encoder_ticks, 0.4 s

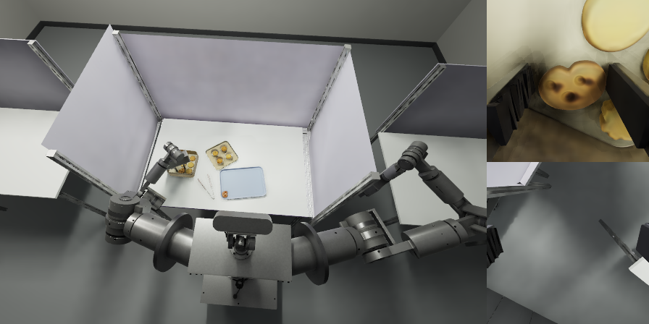R joints 80 25 -57 -111 115 105 9, 291 -608 371, 1 0 -100, 64 -77 1, 96. L joints 55 65 -64 -87 -31 114 -67, 488 464 24, -1 0 -100, 47 -88 0, 50. Camera -146 -4 1428, 46 2 -89, 7 -100 1
2959,2329,1397,787,3359,3245,2150,96,2674,2783,1319,1053,1697,3348,1288,50

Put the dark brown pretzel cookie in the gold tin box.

2959,2329,1397,787,3359,3245,2150,96,2633,2795,1323,991,1668,3434,1284,56
